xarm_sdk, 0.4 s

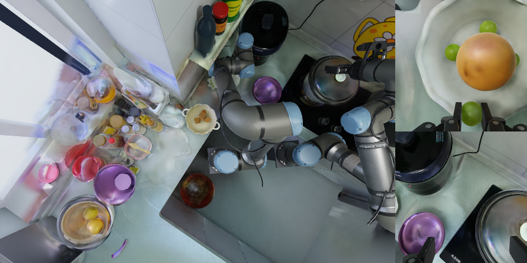R 378 -272 428, 48 0 -88, 0 -100 0, 88. L 564 85 73, 0 1 -100, 51 86 1, 25. Camera 79 353 1202, 10 -1 -100, -9 -100 0
right.set_servo_cartesian([378.1, -272.2, 428.1, 179.7, -28.4, 0.4])
right.set_gripper_position(850)
left.set_servo_cartesian([564.4, 85.0, 72.8, 179.6, -0.1, 149.3])
left.set_gripper_position(245)

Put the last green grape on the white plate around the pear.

left.set_servo_cartesian([564.2, 100.3, 36.1, 179.9, -0.4, 142.4])
left.set_gripper_position(238)
